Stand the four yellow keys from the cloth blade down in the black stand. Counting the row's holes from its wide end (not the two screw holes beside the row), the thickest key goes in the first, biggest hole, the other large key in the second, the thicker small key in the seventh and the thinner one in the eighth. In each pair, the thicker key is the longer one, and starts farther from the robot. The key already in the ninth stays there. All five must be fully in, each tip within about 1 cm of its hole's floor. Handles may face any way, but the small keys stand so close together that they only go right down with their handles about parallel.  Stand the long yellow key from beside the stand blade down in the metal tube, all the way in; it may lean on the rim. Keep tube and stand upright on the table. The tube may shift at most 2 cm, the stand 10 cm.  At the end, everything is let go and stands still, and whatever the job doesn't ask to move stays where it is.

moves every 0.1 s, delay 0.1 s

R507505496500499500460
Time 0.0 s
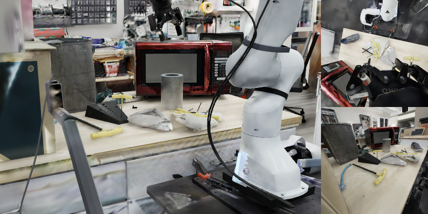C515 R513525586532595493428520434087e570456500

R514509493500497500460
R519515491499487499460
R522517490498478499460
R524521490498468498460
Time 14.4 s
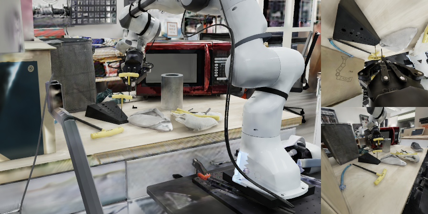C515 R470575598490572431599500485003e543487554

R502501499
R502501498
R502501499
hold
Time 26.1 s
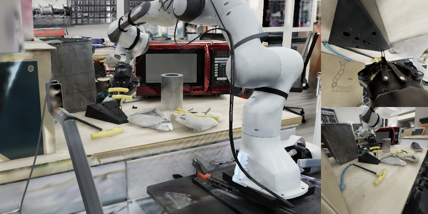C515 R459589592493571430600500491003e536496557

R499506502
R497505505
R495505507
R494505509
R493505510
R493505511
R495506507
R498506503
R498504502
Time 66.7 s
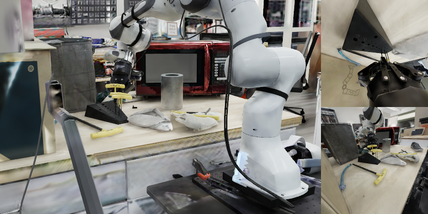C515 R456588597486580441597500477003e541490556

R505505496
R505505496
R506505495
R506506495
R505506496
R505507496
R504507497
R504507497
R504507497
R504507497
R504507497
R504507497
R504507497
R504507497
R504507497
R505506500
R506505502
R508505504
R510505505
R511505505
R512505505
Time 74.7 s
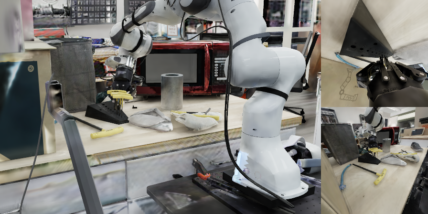C515 R457594598485581443597502478014e541491556

R506468517516502494500
R506460516519504492500
R517462518521511486500
R529467521522517481500
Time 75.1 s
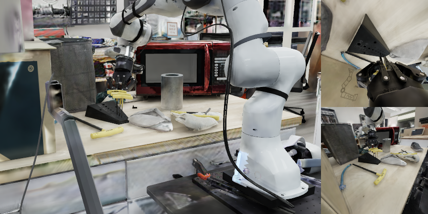C515 R458584604489588453598500478014e543486553

R547479524524522477509
R560489526524525476509
R569498522525527475506
R574503517525528475500
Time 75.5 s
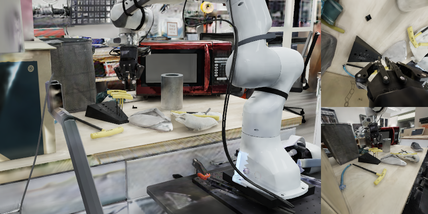C515 R471577612504597474590485459023e544477544

R576507507525528475500
R576509499525527475500
R576512489525527476500
R575514482526527477500
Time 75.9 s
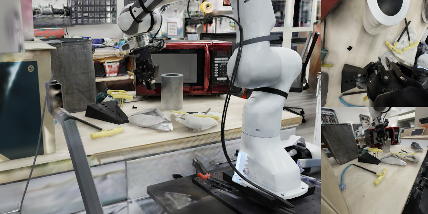C515 R494578617528596492570474433023e547471537

R571517475526526478500
R567519470525524479500
R554519470522521482500
R544519472520518484500
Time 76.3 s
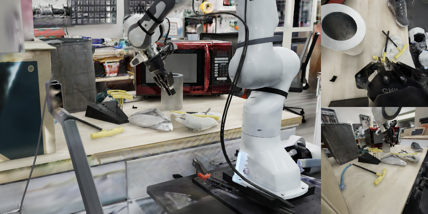C515 R516583612552585503544477413023e549467531

R529516479516514489500
R519512485512511491500
R510506491508507495500
R505503495506504497500
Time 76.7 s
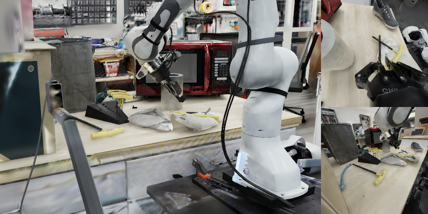C515 R525588606563578506530484406023e549466529

R502503498504503499500
R501503498504502499500
R501503498503502499500
R500503497503501499500
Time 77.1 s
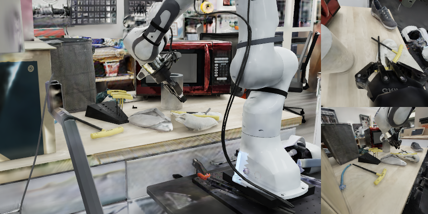C515 R526588606564577507527486405023e549466529

R500503497
R500503498
hold
hold
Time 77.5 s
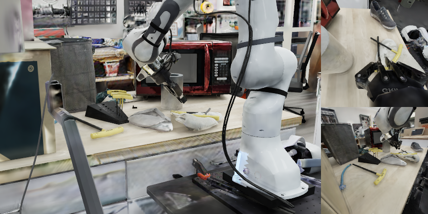C515 R526588605565576508526487404023e548466528

R499501502
R499501502
R498501502
hold
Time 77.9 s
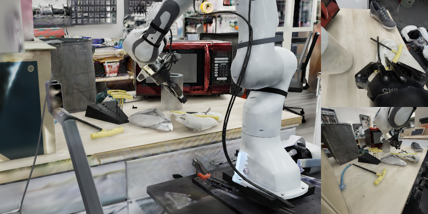C515 R526588605565576508526488404023e548466528

hold
hold
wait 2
R509504503500500497500
R518508506501500495500
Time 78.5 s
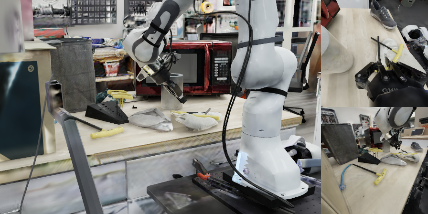C515 R526588605565576508527488404023e548466528

R523516507502500492500
R523521506502501492500
R518522505502501493500
R511517503501501495500
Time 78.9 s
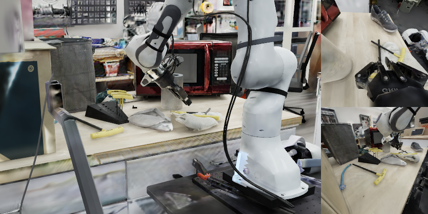C515 R532592607570571510526488404023e547468530

R506515502
R503512501
R502511501
R502510501
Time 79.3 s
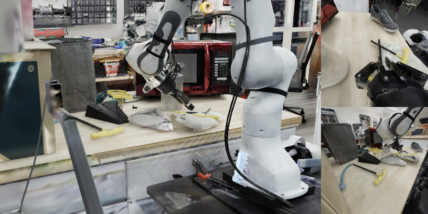C515 R534597607572569510526487404023e544470533

R502510501
R503510501
R503510500
R503510500
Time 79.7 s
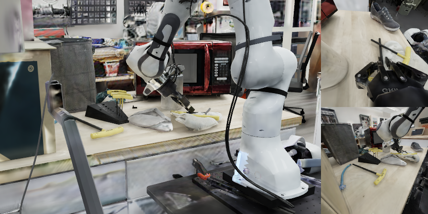C515 R535599607572569510526487404023e543471534

R502507500
R502505500
R501503500
R501503500
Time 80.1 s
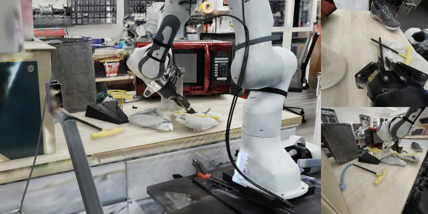C515 R535601607572569510526487404023e543471534

R501503500
R501503500
R501503500
R501503500
R501503500
R501503500
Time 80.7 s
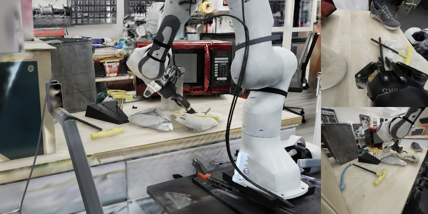C515 R535601608572569510525488404023e543472534

R501502500
R501502500
R500502499
R500502499
R500502499
R500502499500500500477
R500502499500500500477
R500502499500500500481
R499501499500500500489
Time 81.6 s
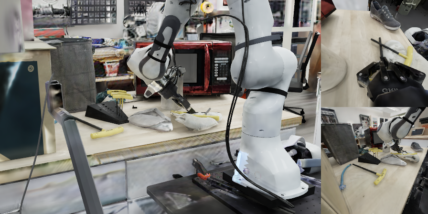C515 R536601608572568510525488404011e543472535

R499501499500500500489
R499501499500500500489
R499501499
R499501499
R499501499
R499501499
R499501499
R499501499
R499501499
R499501499
R499501499
R499501499
R499501499
R499501499
R499496499499500504490
R500492499498500508490
R501487499496500513490
R502482498495499516490
R500477496494499518490
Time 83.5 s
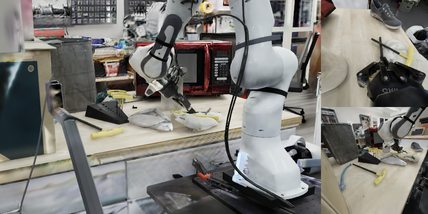C515 R536601609569572510525489404011e545470534

R498472494493499519490
R483472488494498517490
R469473484495498515490
R453475479495498511490
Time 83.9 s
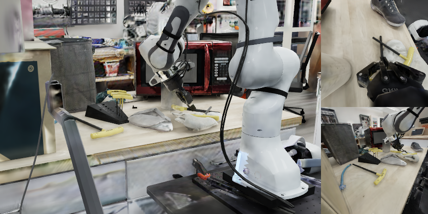C515 R535597610557582507526490404011e551466531

R444476477496498508490
R441462486496497505490
R441447495497498502490
R434436504499503503490
